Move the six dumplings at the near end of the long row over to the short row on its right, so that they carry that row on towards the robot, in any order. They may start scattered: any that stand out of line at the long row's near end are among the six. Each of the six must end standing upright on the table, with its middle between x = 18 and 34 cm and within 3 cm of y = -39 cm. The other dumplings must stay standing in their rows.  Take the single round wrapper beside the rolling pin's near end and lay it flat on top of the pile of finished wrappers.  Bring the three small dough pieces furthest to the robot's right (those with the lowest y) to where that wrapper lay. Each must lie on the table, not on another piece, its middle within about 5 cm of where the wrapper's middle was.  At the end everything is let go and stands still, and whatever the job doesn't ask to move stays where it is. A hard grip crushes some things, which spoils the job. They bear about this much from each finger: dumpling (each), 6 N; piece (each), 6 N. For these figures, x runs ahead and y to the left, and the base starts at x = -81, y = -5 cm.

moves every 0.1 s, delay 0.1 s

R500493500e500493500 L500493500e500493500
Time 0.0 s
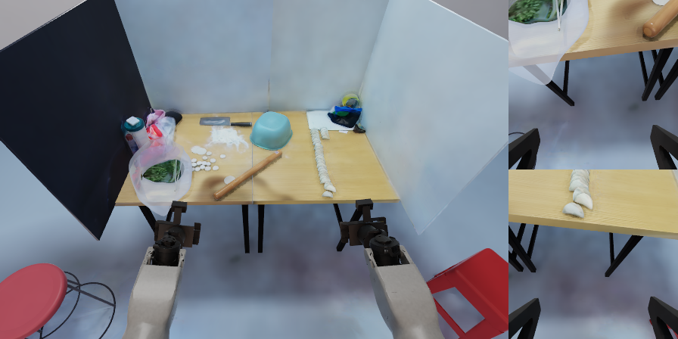C547 R586685361507562578599485503089e580655210 L439688361489563576598518500089e451654211 E500547

R503485500e501486500 L502488500e501486500
R503479500e501480500 L503482500e501480500
R503477500e501478500 L502479500e501478500
R502477500e501477500 L502479500e501477500
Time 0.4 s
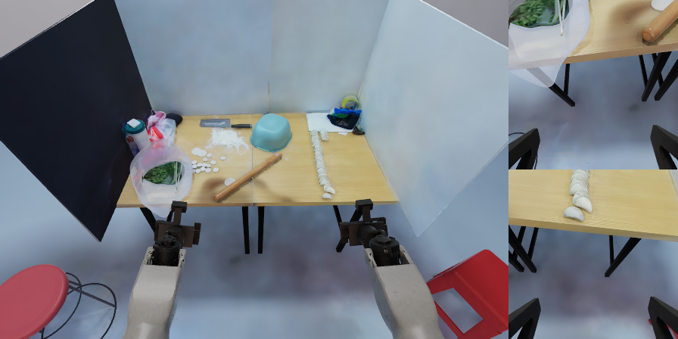C547 R584682362508562578599486502089e577652211 L438685363489563577598518499089e448652213 E500547

R501477500e501477500 L502479500e501477500
R501477500e500477500 L502479500e501477500
R502477500e500477500 L502479500e501477500
R501478500e500477500 L502479500e501477500
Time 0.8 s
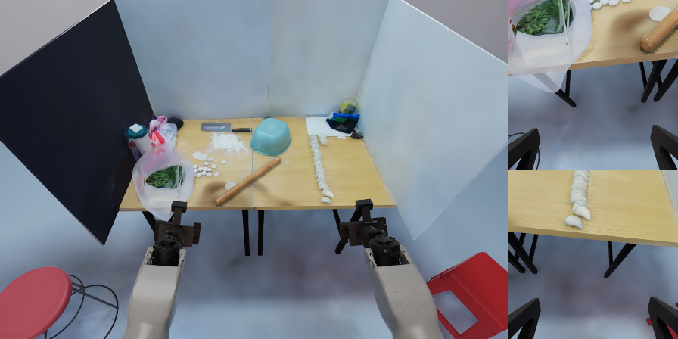C547 R584682360507562578599486503089e578652209 L437685361489563576598518499089e448651210 E500547

R501478499e501477500 L502478500e500478500
R501477499e501478500 L501477500e500478500
R501478499e500477500 L500477500e500478500
R500478500e500477500 L500478500e500477500
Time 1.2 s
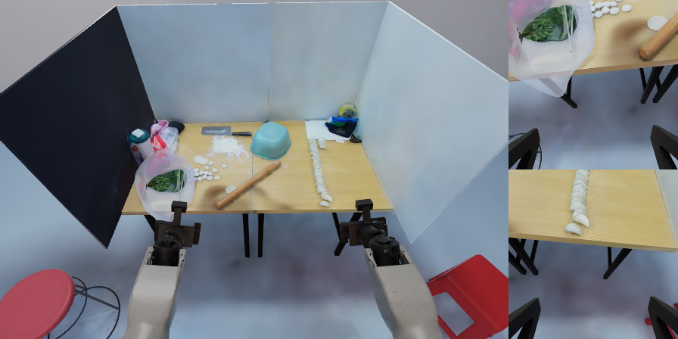C547 R579681362506562578599486504089e576651211 L433684360488563576598518501089e446651210 E500547

R501478499e500477500 L500478500e500477500
R501477499e500477500 L501477500e500477500
R501478499e501477500 L501477500e500477500
R501478500e501477500 L501477500e500477500
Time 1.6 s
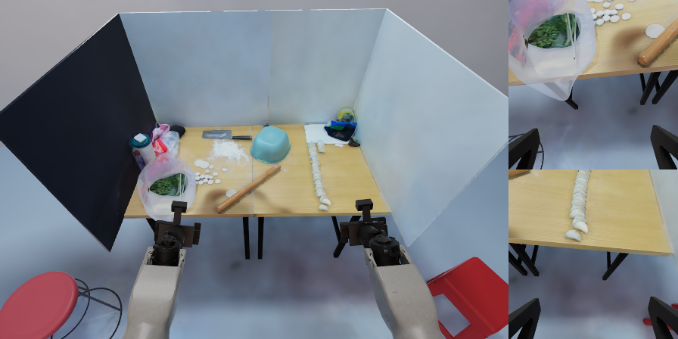C547 R584683361507562578599486503089e579653210 L438686360488563576598518500089e449653210 E500547

R501478499e500477500 L500478500e500477500
R501478499e500477500 L500478500e500477500
R501478499e500477500 L501478500e500477500
R501478499e501477500 L501477500e500477500
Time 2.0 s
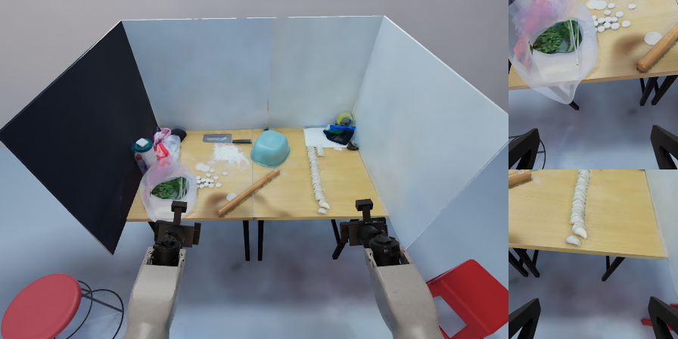C547 R585682361507562578599486503089e580652210 L439685361489563577598518499089e450652211 E500547

R501478499e500477500 L500477500e500478500
R501478499e500478500 L500477500e501478500
R500481499e500480500 L500481500e500481500
R501488500e501487500 L501488500e500487500
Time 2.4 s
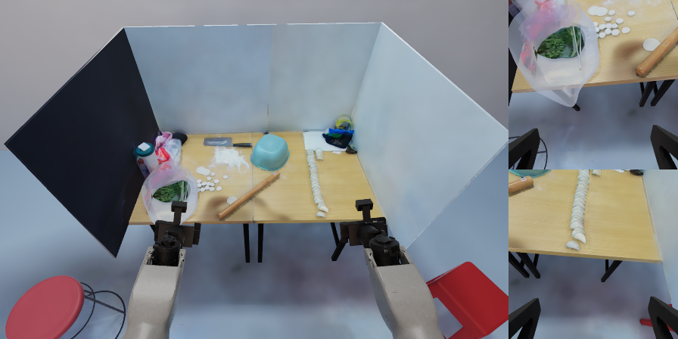C546 R586683367506562578599486504089e583654216 L440686365488563576598518501089e453653215 E500547

R501494499e501493500 L500494500e500493500
R501498499e500497500 L500497500e500497500
Re500498500 Le500498500
Re500498500 Le500498500
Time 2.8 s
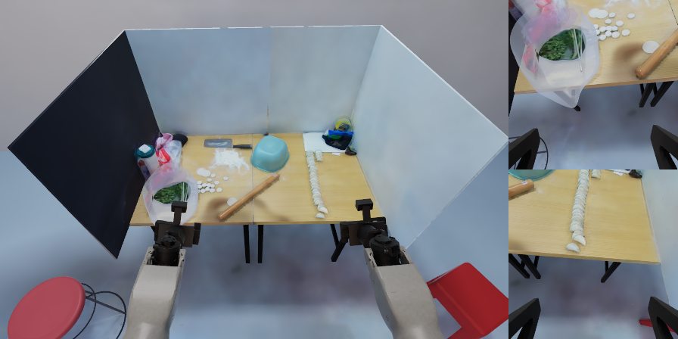C547 R583683359507562578599486502089e576654209 L436687360489563577598518499089e446653210 E500547

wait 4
B505499500
B510498500
B515497500
B518496500
B519495500
B519495501
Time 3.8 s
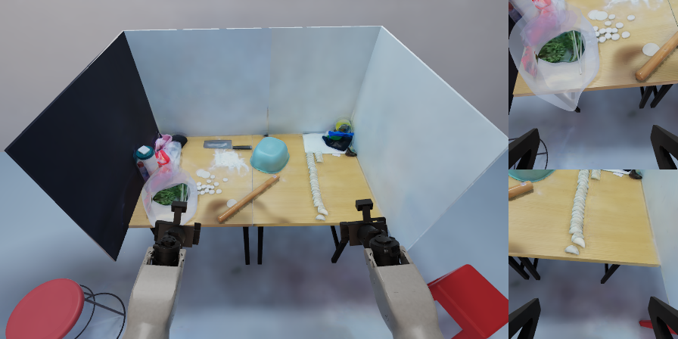C547 R583684361507562578599486502089e577654210 L437687363489563577598518499089e447654212 E500547

B520495501
B520495500
B520495500
B520495500
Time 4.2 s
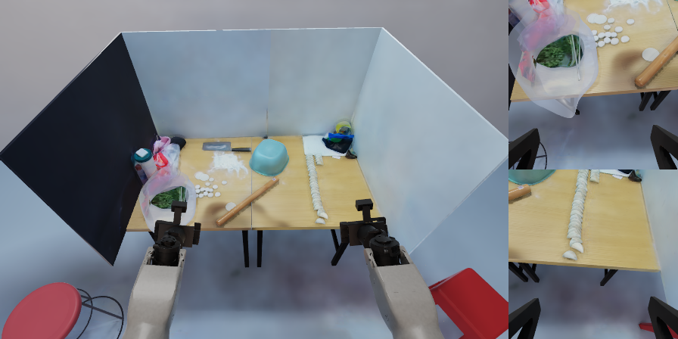C547 R583683361507562578599486502089e576654210 L437686362489563577598518499089e447653212 E500547

B520495500
B519495500
B519495500
B519495501
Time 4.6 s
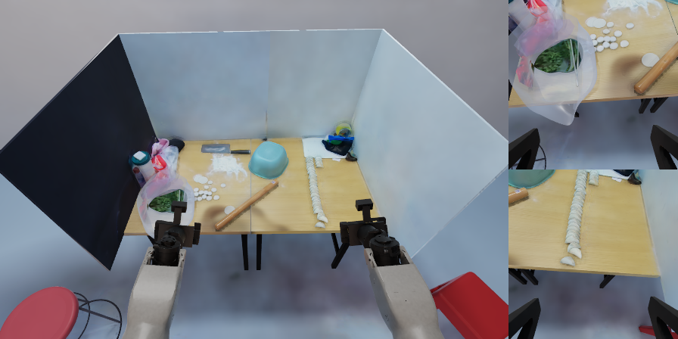C547 R585686363506562578599486503089e580656212 L438689362488563576598518500089e450656212 E500547

B520495501
B520495500
B520495500
B520495500
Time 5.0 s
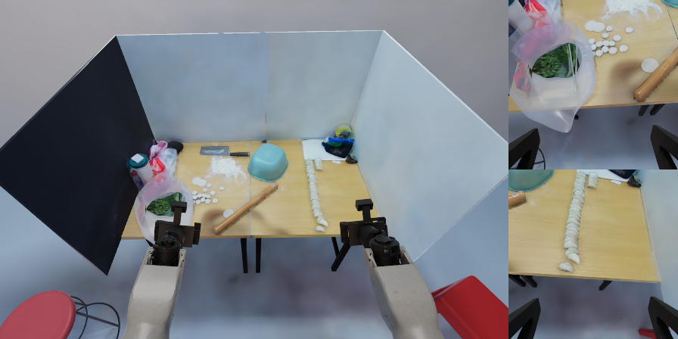C547 R586684363507562578599486503089e580654212 L440687363489563576598518499089e451653213 E500547

B520495500
B520495501
B520495501
B519495500
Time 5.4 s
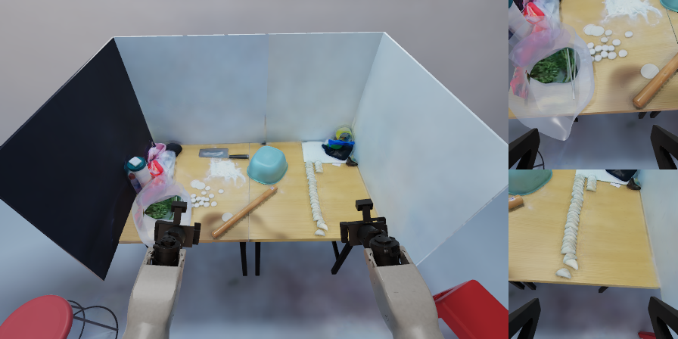C547 R586685361506562578599486504089e582655210 L440688360488563576598518501089e453654210 E500547

B519495500
B519495500
B520495500
B520495501
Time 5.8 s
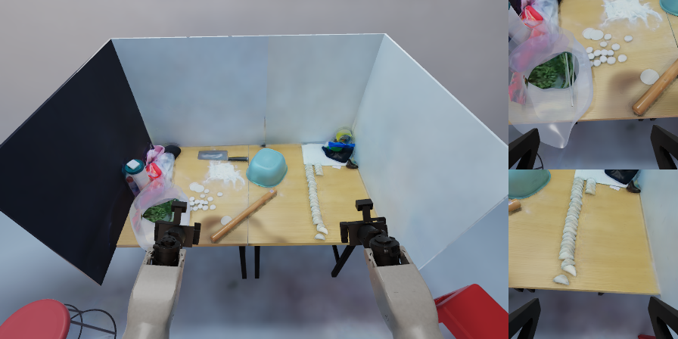C547 R586679361507562578599486503089e581649210 L440682361489563576598518500089e451649211 E500547

B520495501
B520495500
B520495500
B520495500
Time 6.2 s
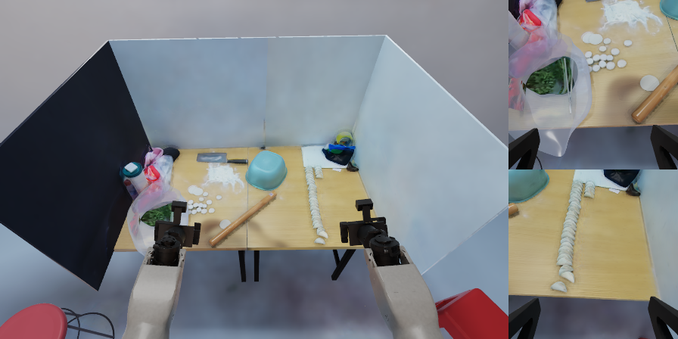C547 R584682363507562578599486502089e578652212 L438685364489563577598518499089e448652214 E500547

B520495501
B519495501
B519495500
B519495500
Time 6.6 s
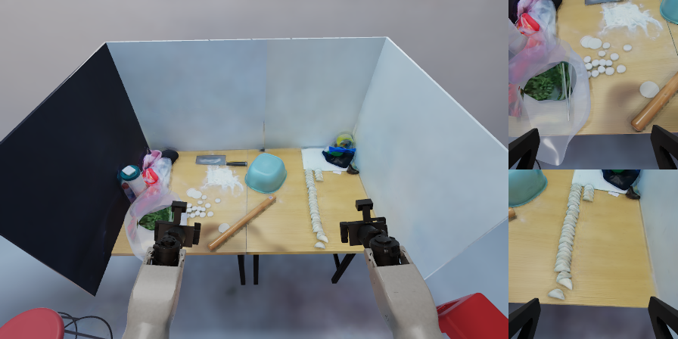C546 R586681360507562578599486503089e581651209 L439684360488563576598518500089e451651209 E500547

B519495500
B520495500
B520495501
B520495501
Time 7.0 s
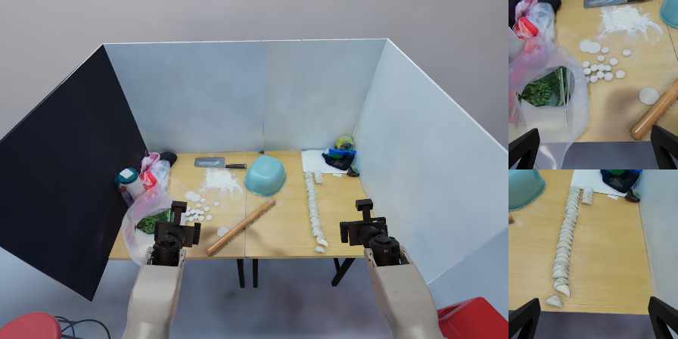C547 R583686361507562578599486503089e578656210 L437689361489563576598518500089e448656211 E500547

B520495501
B520495500
B520495500
B520495500
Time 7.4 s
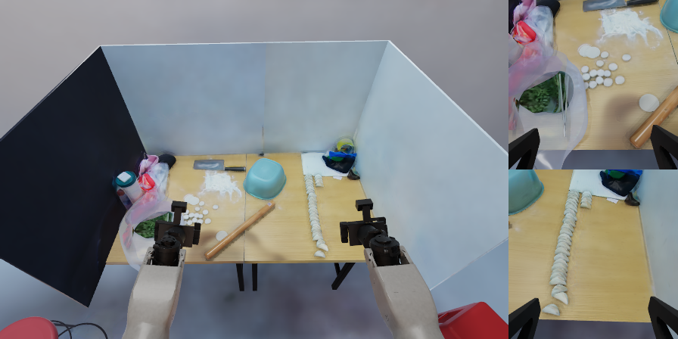C547 R584683362507562578599486503089e579653211 L438686363489563576598518499089e449652212 E500547

B519495500
B519495501
B519496501
B520496500
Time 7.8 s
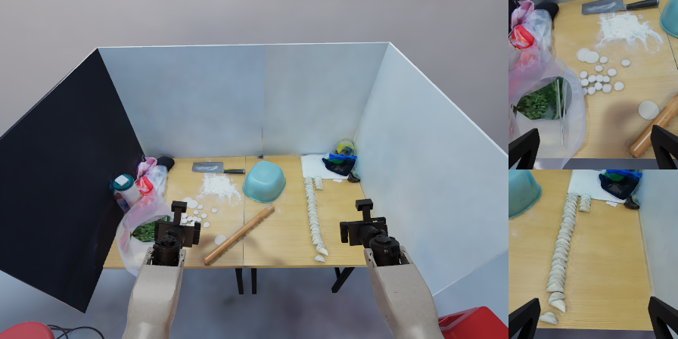C546 R584682364506562578599486504089e580652213 L437685362488563576598518501089e450651212 E500547

B520495500
B520495500
B520495501
B520495501
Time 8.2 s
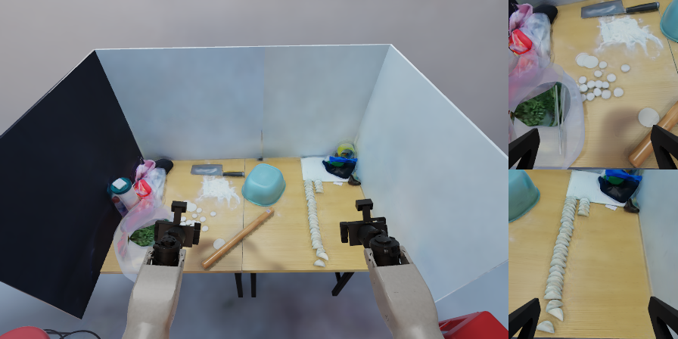C547 R582685363507562578599486503089e576655212 L435688363489563576598518499089e446655213 E500547

B519495500
B519495500
B519495500
B520495500
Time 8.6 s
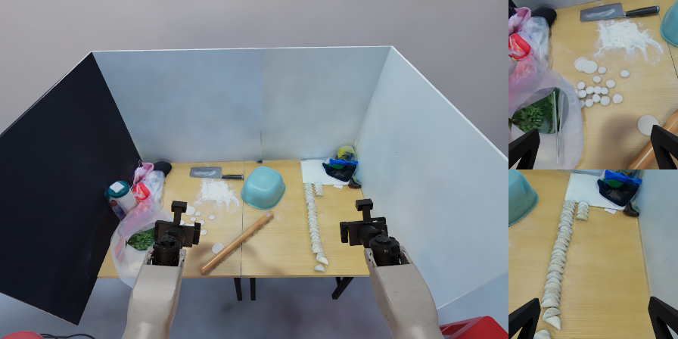C547 R587681361507562578599486503089e581651210 L441684361489563577598518499089e451651211 E500547

B520495501
B520495501
B520495501
B520495500
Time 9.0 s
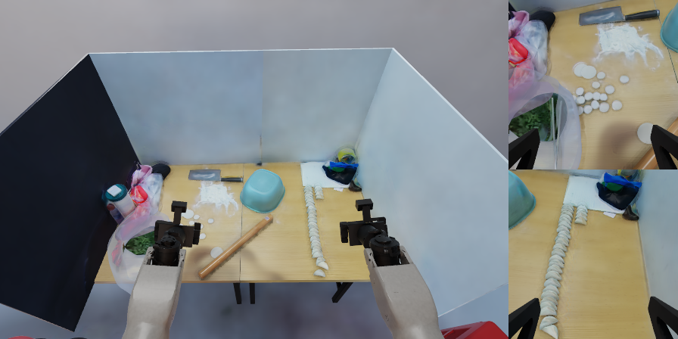C547 R584685362507562578599486503089e579655211 L438688362488563576598518500089e449654212 E500547

B520495500
B520495500
B519495500
B519495500
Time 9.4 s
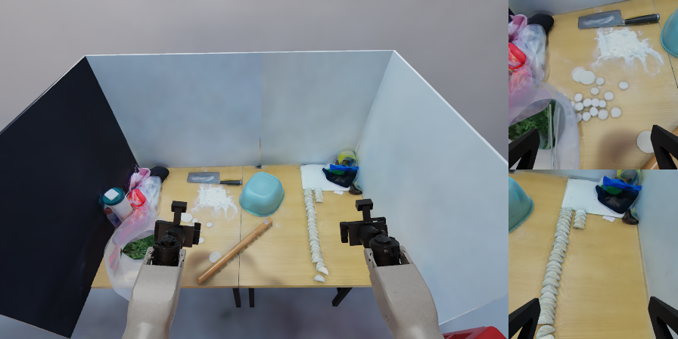C547 R582683362507562578599486503089e577653211 L436685362489563576598518500089e447652211 E500547

B519495501
B519495501
B520495500
B520495500
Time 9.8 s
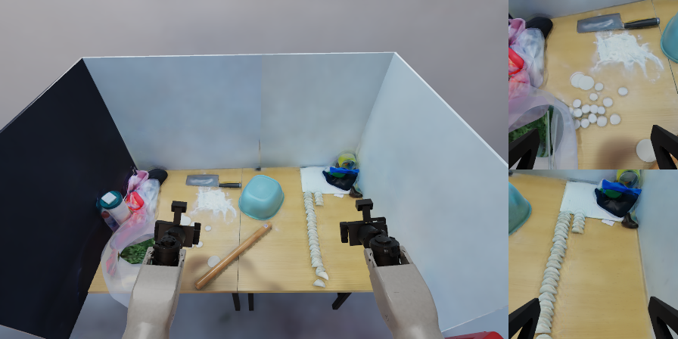C547 R588680362506562578599486503089e583651211 L442683362488563576598518500089e454650211 E500547

B520495500
B520495501
B520495501
B520495500
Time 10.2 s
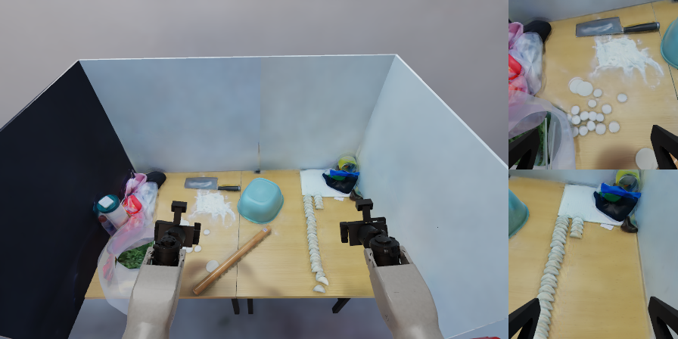C547 R582687362506562578599486503089e577657211 L436690362488563576598518500089e448657212 E500547

B520495500
B519495500
B519495501
B519495501
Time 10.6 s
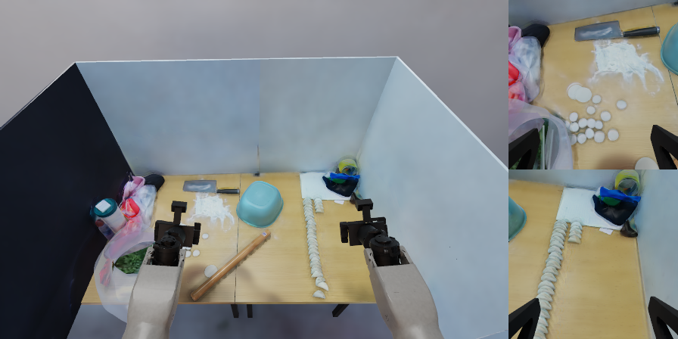C547 R585683362506562578599486504089e580653211 L438686361488563576598518500089e451653211 E500547

B520495500
B520495500
B520495500
B520495500
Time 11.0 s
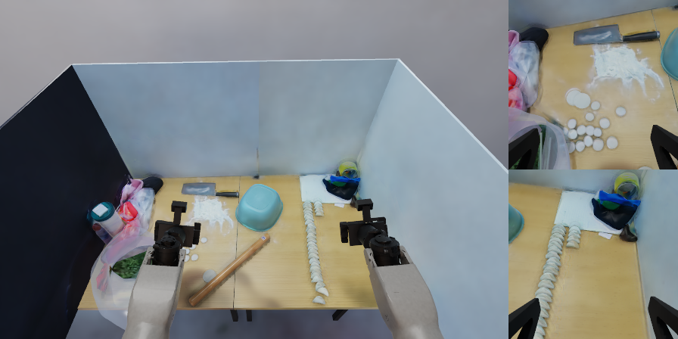C546 R584682361507562578599486503089e578652210 L438685362489563576598518499089e449652211 E500547

B520495501
B520495501
B520495500
B519495500
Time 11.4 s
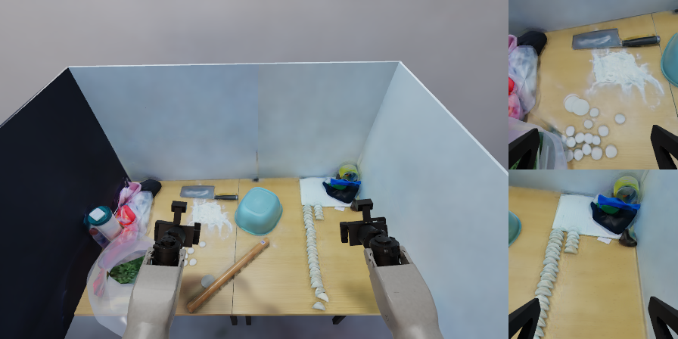C547 R581687359506562578599486504089e577657208 L435690358488563576598518500089e447656208 E500547

B519495500
B519495501
B519495501
B520495500
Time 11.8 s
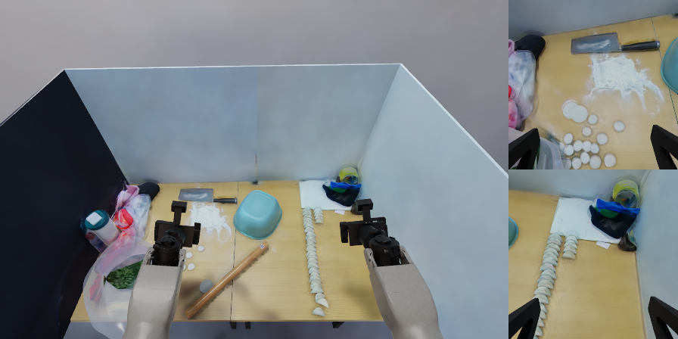C547 R582684363506562578599486504089e578654212 L436687362488563576598518500089e449654212 E500547

B520495500
B520495501
B520495501
B520495500
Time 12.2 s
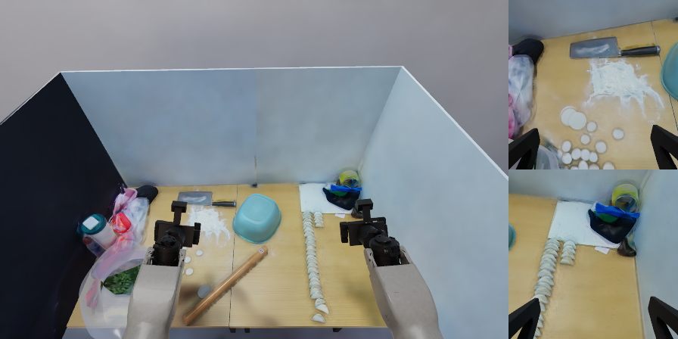C547 R583680362507562578599486503089e578650211 L437683362489563576598518500089e448650212 E500547

B520495500
B520495500
B519495500
B519495501
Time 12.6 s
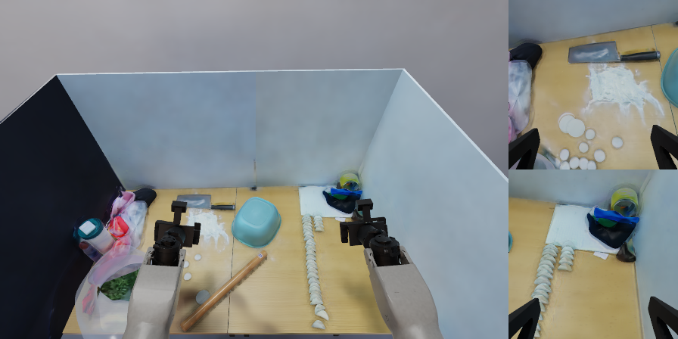C547 R583685360507562578599486502089e577655209 L437688361489563577598518499089e448654211 E500547

B519495501
B520496500
B520495500
B520495500
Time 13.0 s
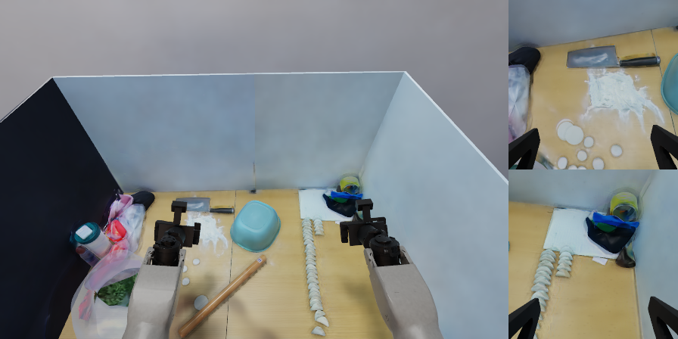C547 R586688360507562578599486503089e581658208 L440691360489563576598518500089e451658209 E500547

B515496501
B510497500
B505498500
hold
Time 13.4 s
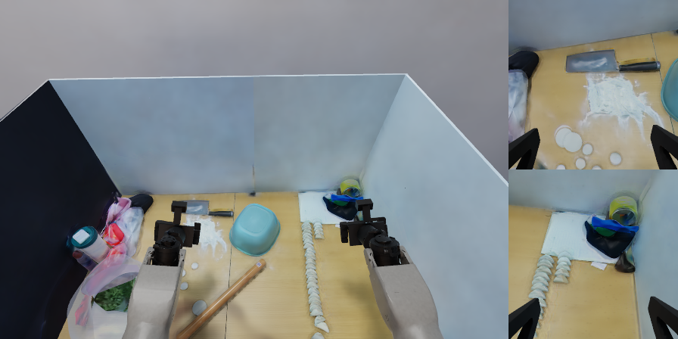C546 R584677362507562578599486503089e579647211 L438680362489563576598518500089e449647212 E500547

hold
hold
L500500499500499500476
L501501498499499499476
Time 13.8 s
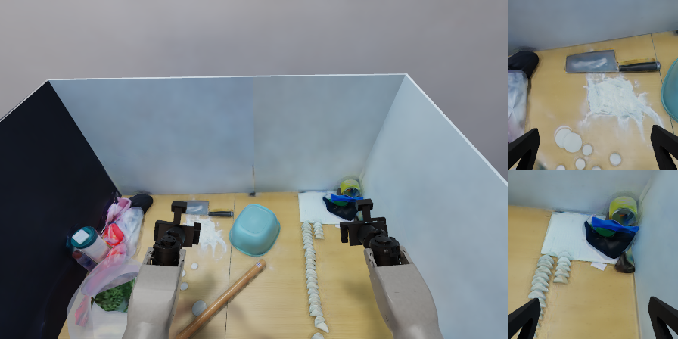C546 R584677362507562578599486503089e579647211 L438680362489563576598518500083e449647212 E500547

L503508492496497498487
L504514487494494496500
L507522482492491494500
L511529477490489493500
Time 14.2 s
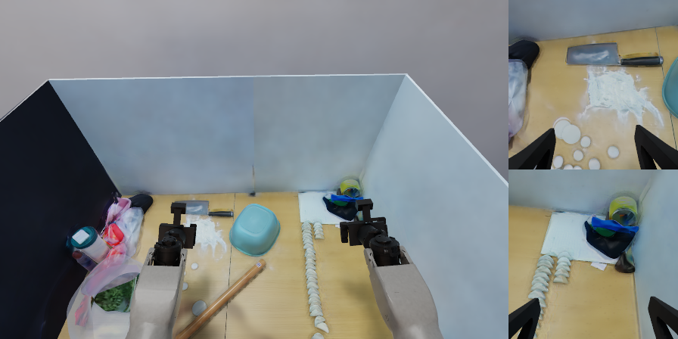C546 R584677362507562578599486503089e579647211 L437683359486567573599516505063e453647211 E500547

L510523481493492495500
L511523481493492494500
L508526478491490493500
L504522481492491494500e516498498
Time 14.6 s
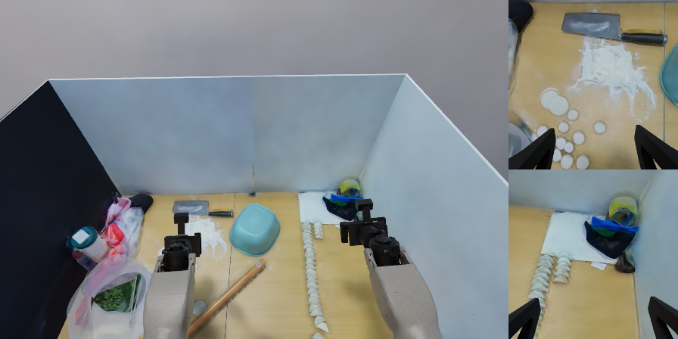C546 R584677362507562578599486503089e579647211 L439693351481577561598509519063e465647210 E500547

L512523481492492493500e515498498
L510526478490491494500
L502522480492491496500
L512523482492492494500
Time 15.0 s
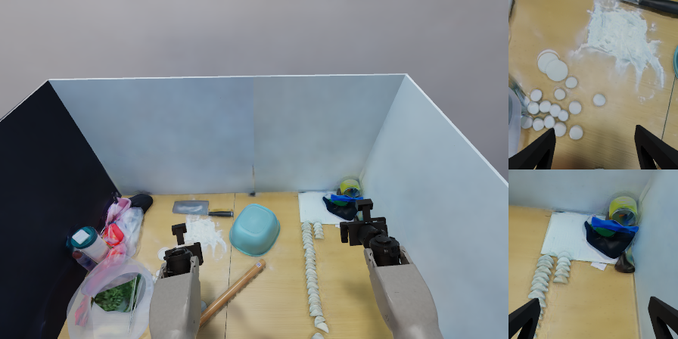C546 R584677362507562578599486503089e579647211 L440702344480584551596505529063e471647210 E500547

L513526479491490493500e505498499
L509521482492491494500e494499498
L506521482492493494500
L497525477490490496500
